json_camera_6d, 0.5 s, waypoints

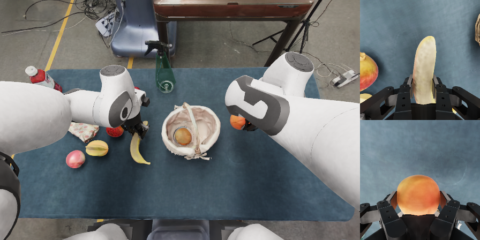R 235 -7 757, -12 39 91, 12 92 -38, 67. L -175 61 825, 5 62 78, 94 25 -25, 27. Camera 852, -3 -39 -92
{"right": {"position": [0.235, -0.007, 0.757], "rotation": [0.986, -0.064, 0.152, 0.118, 0.919, -0.376], "gripper": 0.067}, "left": {"position": [-0.175, 0.061, 0.825], "rotation": [0.349, -0.745, 0.568, 0.936, 0.248, -0.250], "gripper": 0.027}}

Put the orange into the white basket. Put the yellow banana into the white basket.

{"right": {"position": [0.176, -0.016, 0.710], "rotation": [0.985, -0.080, 0.152, 0.133, 0.916, -0.379], "gripper": 0.027}, "left": {"position": [-0.168, 0.071, 0.781], "rotation": [0.067, -0.784, 0.617, 0.992, -0.015, -0.126], "gripper": 0.000}}
